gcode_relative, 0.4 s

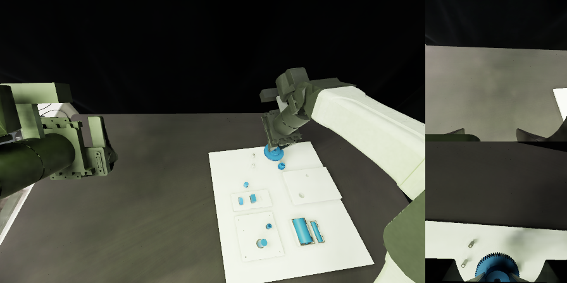R 427 -197 88, 31 4 -95, 14 -99 1, 30. L 333 245 234, 74 -1 -67, -1 -100 0, 72. Camera 142 13 564, 56 -3 -83, -5 -100 0

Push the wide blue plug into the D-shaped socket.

T1 G91 G1 X-7.1 Y32.5 Z-4.7 A0.2 B-1.5 C4.6 S0.0
